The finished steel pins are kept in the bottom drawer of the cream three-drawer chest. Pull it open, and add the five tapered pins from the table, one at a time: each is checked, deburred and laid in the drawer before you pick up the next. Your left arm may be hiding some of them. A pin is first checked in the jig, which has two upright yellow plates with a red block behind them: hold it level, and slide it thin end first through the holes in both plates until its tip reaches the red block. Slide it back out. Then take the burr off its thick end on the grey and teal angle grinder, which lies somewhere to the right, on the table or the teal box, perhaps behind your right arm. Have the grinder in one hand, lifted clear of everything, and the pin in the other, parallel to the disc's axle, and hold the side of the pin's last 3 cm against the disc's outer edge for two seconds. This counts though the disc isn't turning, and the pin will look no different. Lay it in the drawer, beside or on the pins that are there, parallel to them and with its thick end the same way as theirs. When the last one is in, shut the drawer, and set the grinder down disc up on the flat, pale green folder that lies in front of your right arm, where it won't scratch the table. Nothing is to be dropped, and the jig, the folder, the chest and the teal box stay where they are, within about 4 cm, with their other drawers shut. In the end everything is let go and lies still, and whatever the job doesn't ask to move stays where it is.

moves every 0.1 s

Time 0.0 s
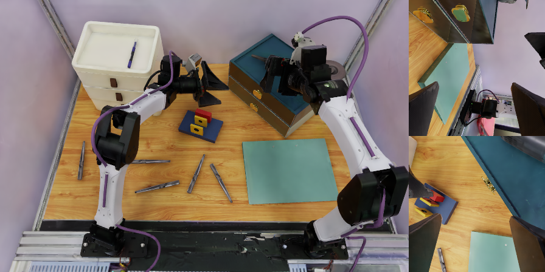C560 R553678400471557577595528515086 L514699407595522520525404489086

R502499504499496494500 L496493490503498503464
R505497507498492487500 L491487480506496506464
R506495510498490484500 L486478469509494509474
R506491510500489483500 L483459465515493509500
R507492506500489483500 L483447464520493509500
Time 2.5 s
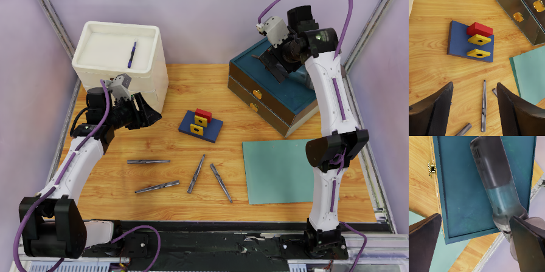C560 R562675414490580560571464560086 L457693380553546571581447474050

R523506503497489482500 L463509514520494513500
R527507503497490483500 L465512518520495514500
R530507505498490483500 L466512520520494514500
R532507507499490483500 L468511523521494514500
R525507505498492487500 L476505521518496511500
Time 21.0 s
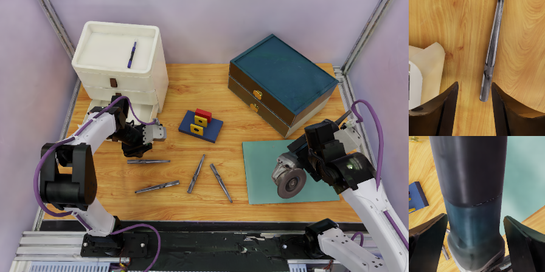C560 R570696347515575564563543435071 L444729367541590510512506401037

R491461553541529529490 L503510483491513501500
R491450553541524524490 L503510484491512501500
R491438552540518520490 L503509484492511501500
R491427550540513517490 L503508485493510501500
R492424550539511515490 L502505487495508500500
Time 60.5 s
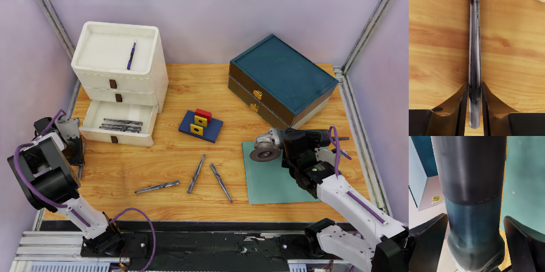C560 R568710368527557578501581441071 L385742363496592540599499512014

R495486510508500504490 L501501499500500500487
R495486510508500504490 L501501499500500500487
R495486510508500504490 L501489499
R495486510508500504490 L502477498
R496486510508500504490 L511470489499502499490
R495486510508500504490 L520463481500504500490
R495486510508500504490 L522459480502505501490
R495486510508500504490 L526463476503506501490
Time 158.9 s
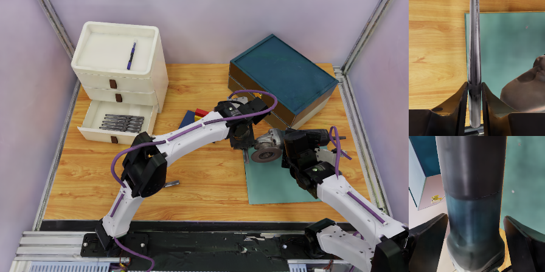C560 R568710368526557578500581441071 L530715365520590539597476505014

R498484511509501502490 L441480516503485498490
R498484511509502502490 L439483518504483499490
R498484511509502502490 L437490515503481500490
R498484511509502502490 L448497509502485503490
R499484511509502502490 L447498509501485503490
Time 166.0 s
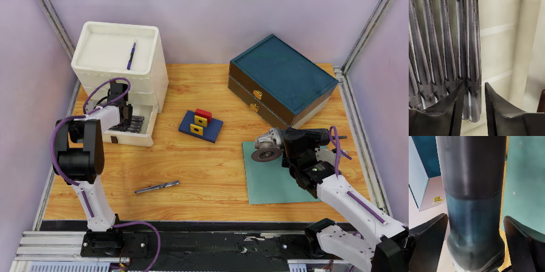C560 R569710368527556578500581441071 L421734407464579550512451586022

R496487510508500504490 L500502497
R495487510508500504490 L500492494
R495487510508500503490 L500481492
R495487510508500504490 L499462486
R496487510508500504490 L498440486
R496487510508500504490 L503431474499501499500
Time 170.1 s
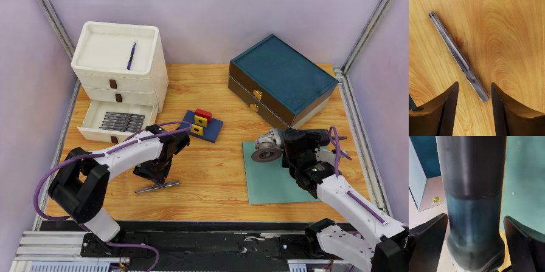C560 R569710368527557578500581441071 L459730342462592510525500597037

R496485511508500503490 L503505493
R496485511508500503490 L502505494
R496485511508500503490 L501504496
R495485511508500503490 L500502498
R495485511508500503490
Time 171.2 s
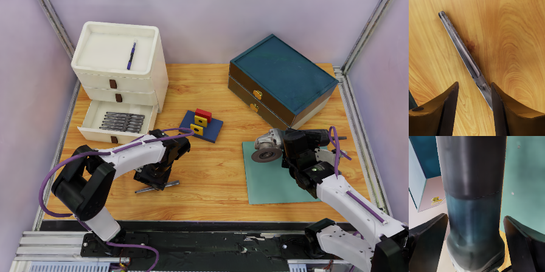C560 R569710368527557578500581441071 L458735339460591505523504597037

R496484510508500504490 L505512505503501497500
R496484511509500504490 L505512505503501497500
R496484511509500504490 L505512504503501497500
R495484510508500504490 L505509505503501498500
R494484510508499503490 L505509505502501498500
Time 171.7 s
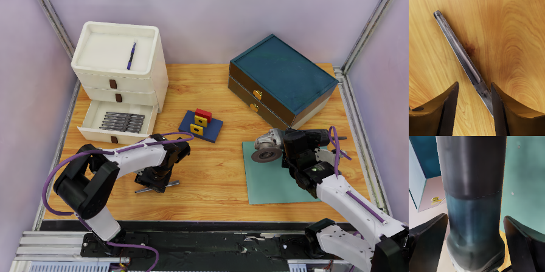C560 R569710368527557578500581441071 L458739339461592507524503597037

R495484510509500504490 L505509506502501498500
R495484510508500503490 L504509505
R496484510508500503490 L503506504
R496484510508500503490 L503503505
R496484510508500504490 L503501505502501498463
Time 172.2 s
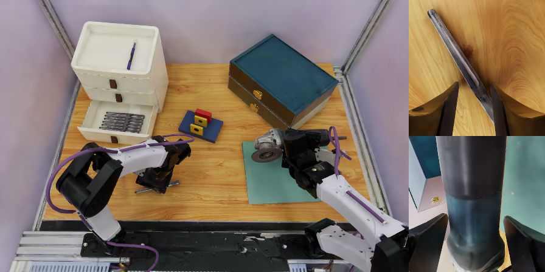C560 R569710368527557578500581441071 L459741339461592507524503597031

R496484510508500503490 L503501505502501499463
R495484510508500503490 L502501504501501499476
R495484510508500503490 L502501503501501499487
R496485510508500503490 L501501503501501499487
R496486509508500503490 L502501503501500499487
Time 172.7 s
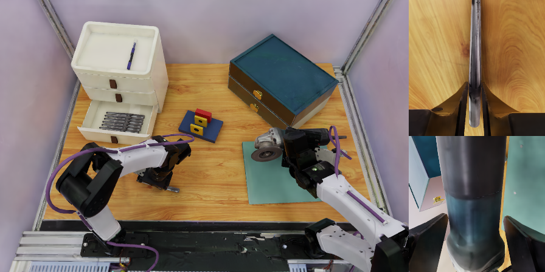C560 R568710368527556578500581441071 L459741339462592507524502597014

R496487509508500503490 L501501503
R496487509508500503490 L501501503
R496487509508500503490 L501500502
R496487509508500503490
R496487509508500503490
R496487509508500503490
R496487509508500503490
R497487509508500503490
R497487509508500503490 L501488501
R497487509508500503490 L500476501501501500490
R497488509507500503490 L501472503501508500490
R497489509507500503490 L502468505501514499490
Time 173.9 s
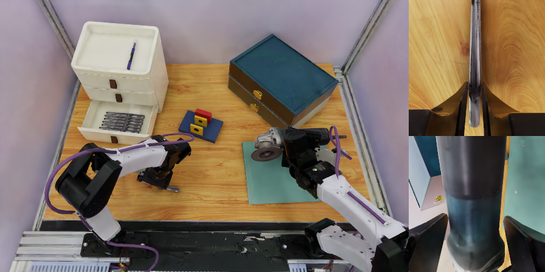C560 R568709368527556578500581442071 L460740340463592509526502596014

R497489509507500503490 L501470506501521500490
R497489509507500503490 L499475506501526501490
R497489510507500503490 L498480507501529502490
R497489510507500503490 L498483509502530502490
R496489509507500503490 L498485510503531502490
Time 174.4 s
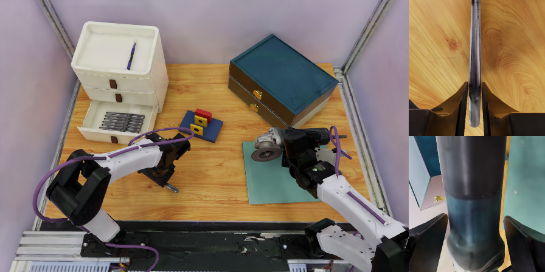C560 R568709368527556578501581442071 L461735341469593518553502585014

R495489509507500504490 L497487508503531502490
R495489509507500504490 L496488507503531502490
R496488510507500504490 L497488508503531502490
R496488510507500504490 L498488510503531502490
R495487510508500504490 L500488510503531501490
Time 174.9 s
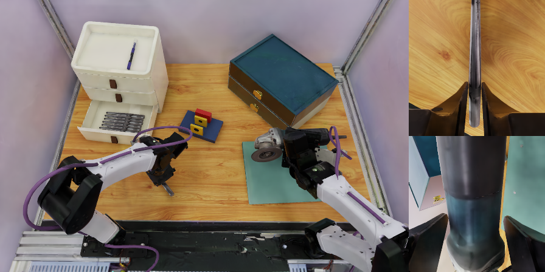C560 R568709368527556578501581442071 L461734343476593527579503561014

R495487510508500504490 L501488510503531501490
R495487510508500504490 L502488509503531500490
R495486511508500504490 L505488510503532499490
R495484511508500504490 L508488512503532498490
R494484511508500504490 L512488515503532498490
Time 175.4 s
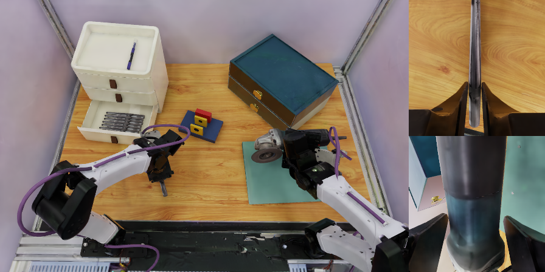C560 R568710368527557578501581441071 L461734345486593533596504529014

R494484511508500504490 L516488518503532498490
R495484511508500504490 L522488521503532497490
R495484512508500504490 L527487526504532497490
R495484512508500504490 L533486532504531497490
R495484511508500504490 L539483538505531496490
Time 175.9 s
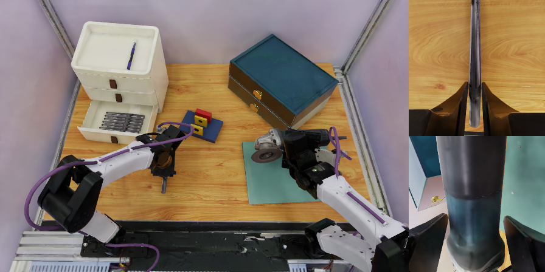C560 R568710368527557578501581441071 L466735349498595533600504494014

R495484511508500504490 L542481540506531495490
R495484511508500504490 L540482538506529495490
R495484511508500504490 L532483530505523495490
R495484511508500504490 L526483527505517495490
R495484511508500504490 L523483525505512495490
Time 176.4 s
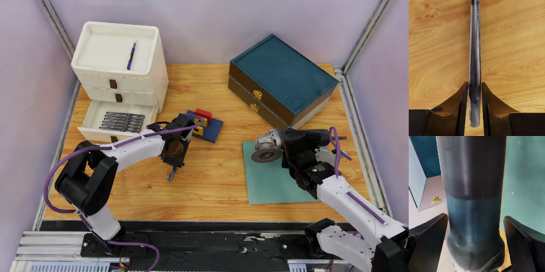C560 R568710368527557578500581441071 L474734358509595531594502467014

R495484511508500503490 L520483523505508495490
R495484511508500503490 L518483523505505495490
R495484511508500503490 L516483522505503495490
R495484511508500503490 L515483523505502495490
R495485511508500503490 L514483520504502496490
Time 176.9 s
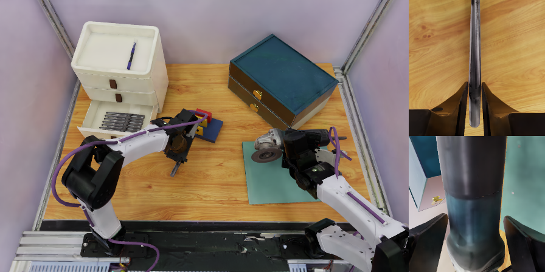C560 R568710368527557578500581441071 L477734362510594531593502462014

R495484511508500503490 L513483519504501496490
R495484511508500503490 L513483518504501496490
R495483511508500503490 L512483518504501496490
R495483511508500503490 L511484517504501496490
R496483511508500503490 L510484515503501496490
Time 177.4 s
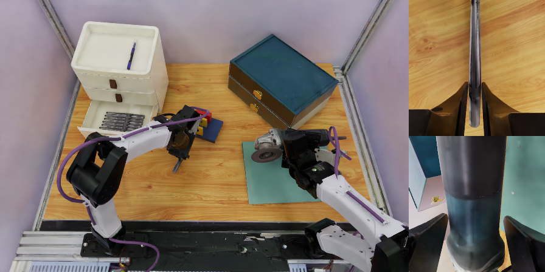C560 R568710368527557578500581441071 L479734366511594532592502462014

R496484511508500503490 L509484512503501496490
R497485510508500503490 L509483511503501496490
R496487509508500503490 L509483510503501496490
R496487509508500503490 L509483510504500496490
R496487509508500503490 L508484510504500497490
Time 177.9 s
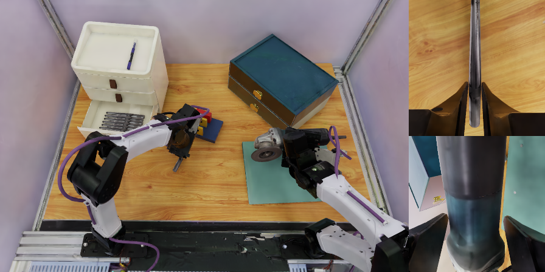C560 R568710368527556578500581441071 L479733367512594532592502461014

R497487509508500503490 L507486509503500497490
R497487509508500503490 L505489505502500498490
R497487509508500503490 L502494502
R496487509508500503490 L500497499
R496487509508500503490 L499498499
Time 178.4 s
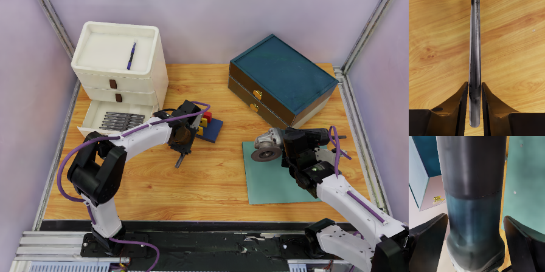C560 R568710368527556578500581441071 L481731369514593534592501461014

R496487509508500503490 L500498499
R497487509508500503490 L500498500
R497487509508500503490 L500498500
R497487509508500503490 L500498500
R496487509508500503490 L500498500
R496487509508500503490 L500498500
R496487509508500503490
R497487509508500503490
R497487510508500503490
R496487510508500503490
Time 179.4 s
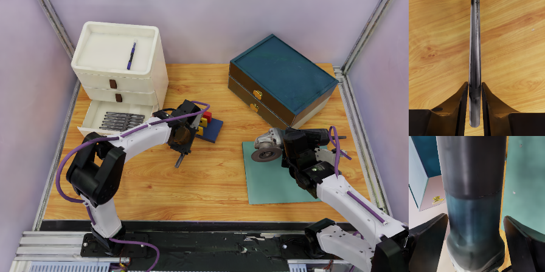C560 R568710368527557578500581441071 L481730369514593535592500461014

R496486510508500503490
R495485510508500503490
R496484511508500504490
R496484511508500504490
R496484511508500504490 L501502502
R495484511508500504490 L502502504
R495484511508500504490 L503501506
R495484511508500504490 L504501508
R495484511508500504490 L506501511
R495484511508500504490 L507502513
R495484511508500504490 L506504512
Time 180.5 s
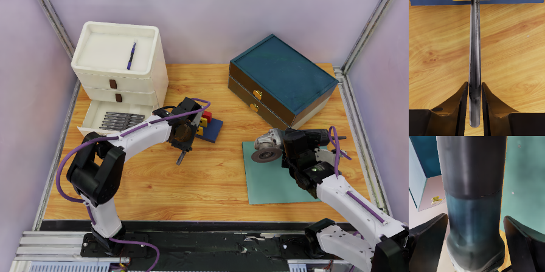C560 R568710368527557578500581441071 L482728371515592536592500462014

R495484511508500504490 L504508510
R495484511508500504490 L504507511
R495484510508500503490 L504507510
R495484511508500504490 L504507510
R495484511508500504490 L503507509
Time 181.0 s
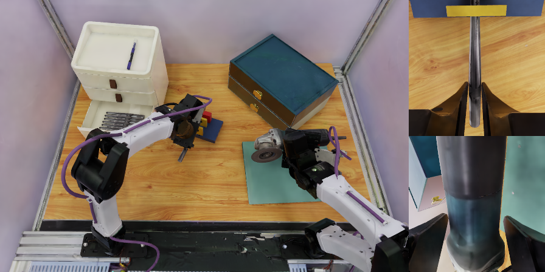C560 R568710368527557578500581441071 L483729374515592537593500462014

R495484511508500504490 L503507509
R495484511508500503490 L504507510
R495484510508500503490 L504507510
R495484510508500504490 L504507510
R495485510508500503490 L504507510
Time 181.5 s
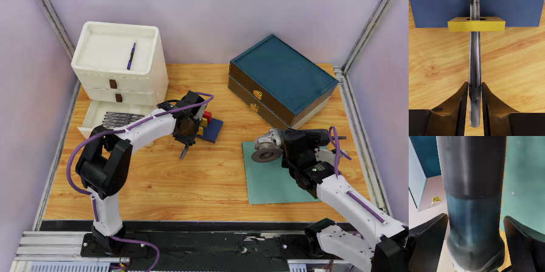C560 R568710368527557578500581441071 L484729377515592536593500462014

R495484510508500503490 L504507510
R495485510508500503490 L504507510
R496485511508500504490 L504507510
R496485511508500504490 L504507511
R496485511508500503490 L504507510
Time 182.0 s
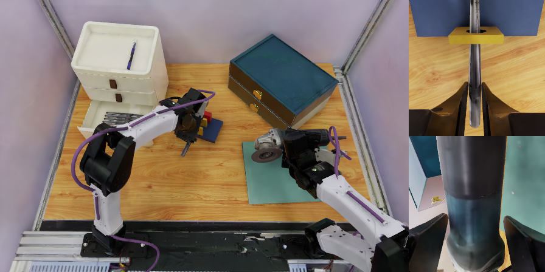C560 R568710368527557578500581441071 L486729379515592536593500462014

R495485510508500503490 L504507511
R495485510508500503490 L504507511
R495485510508500504490 L504506510
R496485511508500503490 L504506511
R496485511508500503490 L504506511
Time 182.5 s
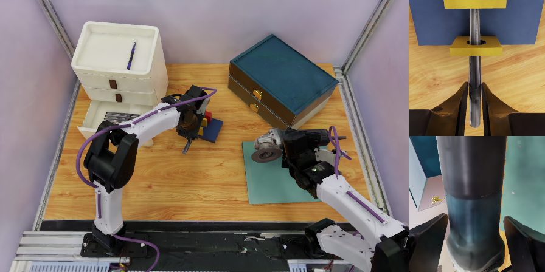C560 R568710368527557578500581441071 L487729382515592535593500462014

R496485510508500503490 L504506512
R495485510508500504490 L504506512
R495485510508500503490 L505506513
R496485511508500504490 L504506512
R496485511508500503490 L505506513
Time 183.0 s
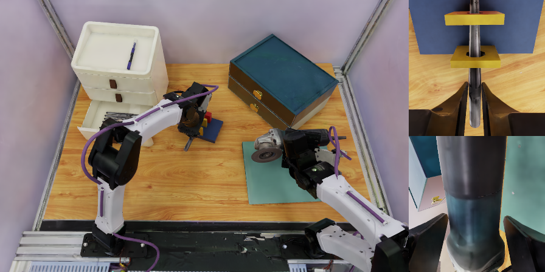C560 R568710368527557578500581441071 L488729385515593535593500462014

R496485510508500504490 L504506513
R495485510508500503490 L504505512
R495485510508500503490 L504506511
R495485510508500503490 L504506511
R496485511508500503490 L504506511
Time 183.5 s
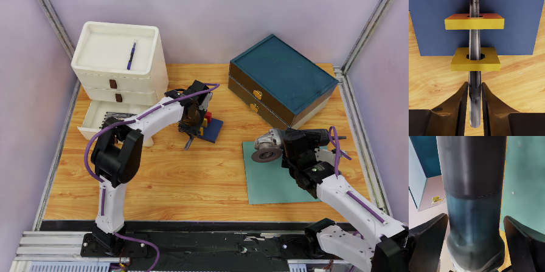C560 R568710368527557578500581441071 L488729385514593533593500462014

R496485510508500503490 L504506511
R496485510508500503490 L504506511
R496485510508500503490 L504505510
R496485510508500503490 L504504510503500499490
R496485510508500503490 L500500500500500500490
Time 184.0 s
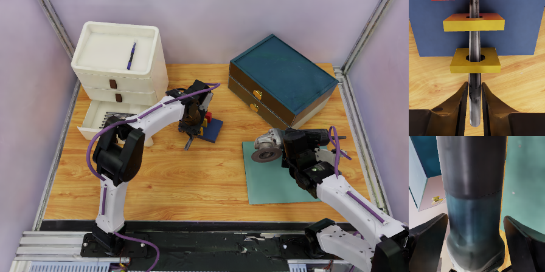C560 R568710368527557578500581441071 L488729385513594531592500461014

R496485510508500503490
R496485510508500503490
R496486510508500503490
R496486510508500503490 L497501493501499500490
R496486510508500503490 L495502486502499499490
R496486510508500503490 L489503474503498499490
R496485510508500503490 L484503462503498499490
R496485510508500504490 L478501451
R496485510508500504490 L475499446498497502490
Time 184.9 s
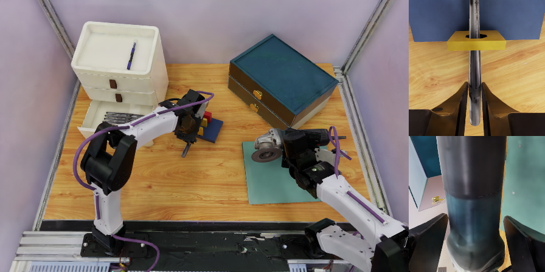C560 R568710368527557578500581441071 L485731378516592536592499462014

R496486510508500503490 L477498447498497503490
R496486510508500503490 L479496448499497502490
R496486510508500503490 L500482460498494500490
R496486510508500503490 L520469471498491497490
R496486510508500503490 L540460482497487494490
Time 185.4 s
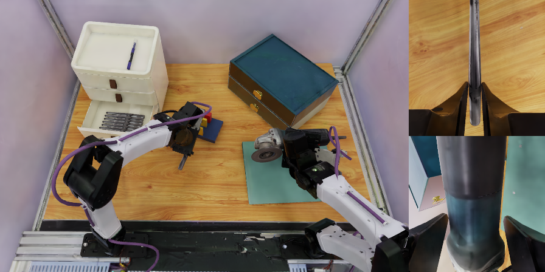C560 R568710368527556578500581441071 L485726367517591537594497465014

R496486510508500503490 L548455487495484493490
R496486510508500503490 L545468487493482495490
R496486510508500503490 L537486483490482498490
R496486510508500504490 L529499479488482500490
R496486510508500504490 L527502479489483500490
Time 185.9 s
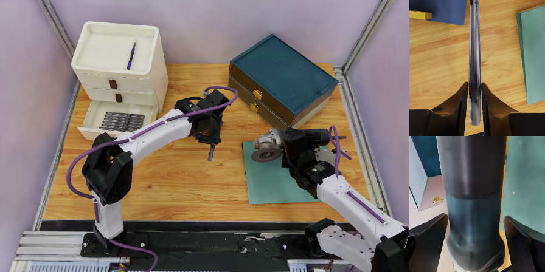C560 R568710368527556578500581441071 L507714369523589539597484480014

R496486510508500504490 L530497483491483499490
R495486510508500504490 L531494486493483498490
R495487510508500503490 L521496486493486500490
R495487510507500503490 L515499486494488501490
R496487510507500503490 L509501485493489502490
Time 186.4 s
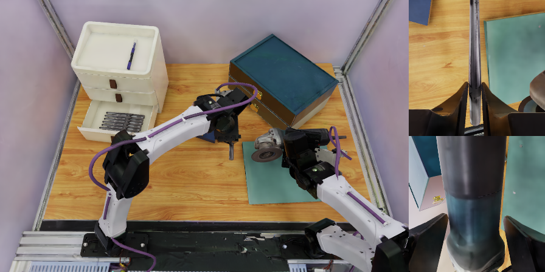C560 R568710368527556578500581441071 L520711369524589539597477493014

R496487510507500504490 L508500487494490503490
R496487510508500504490 L508500486495492502490
R495487510507500503490 L505500486496493503490
R495487510508500503490 L501501485496494504490
R495487510508500504490 L501501487496495504490
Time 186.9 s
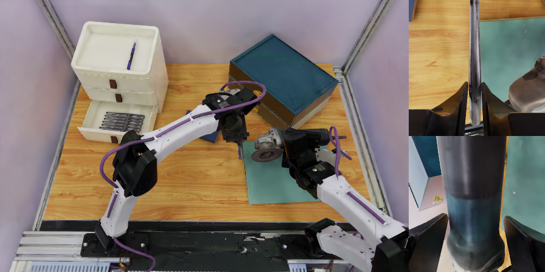C560 R568710368527556578500581441071 L527710369524589539596473501014

R496487510508500504490 L501502487496495504490
R496487510507500503490 L500502487496495504490
R495487510507500503490 L500502486496496504490
R495487510508500503490 L497502486496497504490
R496487510508500504490 L494503487497497505490
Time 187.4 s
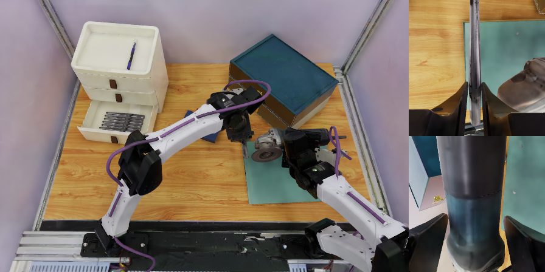C560 R568710368527556578500581441071 L530709369524589539596472505014

R496487510508500504490 L492503487497498505490
R496487510508500503490 L492503487497498505490
R495487510508500503490 L492503487497499505490
R495487510508500504490 L492503487497499505490
R496487510508500504490 L493502488497499505490
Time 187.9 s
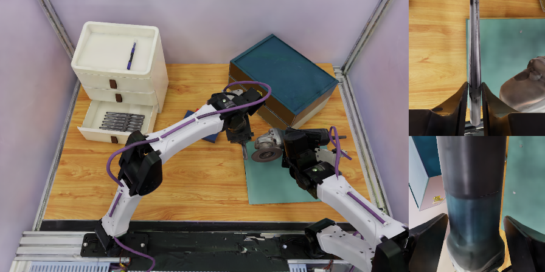C560 R568710368527556578500581441071 L529710367522590538596474506014

R496487510508500503490 L495501491498499504490
R496487510508500503490 L496500496
R495487510508500503490 L497500499
R496486510508500504490 L498501501
R496487510508500504490
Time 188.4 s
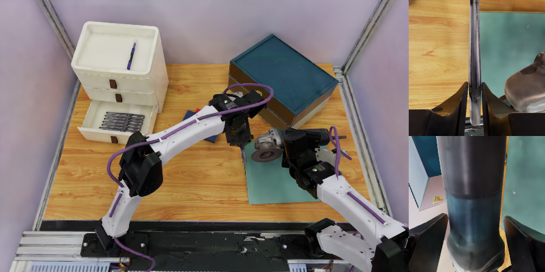C560 R568710368527556578500581441071 L528710365519591537597477507014

R496486511508500504490
R495486510508500503490
R495486510508500503490 L505500502501501499490
R495486510508500504490 L509500503
R496486511508500504490 L509500503
R496486511508500503490 L511500502
R495486510508500503490 L509501500
